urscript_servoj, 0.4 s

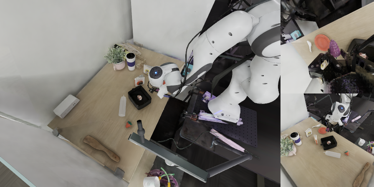R joints 32 18 -16 -134 -29 142 61, 482 74 110, 1 -38 -92, 37 86 -35, 49. Camera 360 616 887, 24 -48 -85, -89 -45 0
servoj([0.5622, 0.3060, -0.2791, -2.3462, -0.5079, 2.4866, 1.0664])
rq_move(112)

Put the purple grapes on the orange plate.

servoj([0.4436, 0.4276, -0.3713, -2.4215, -0.6254, 2.7415, 1.0056])
rq_move(227)
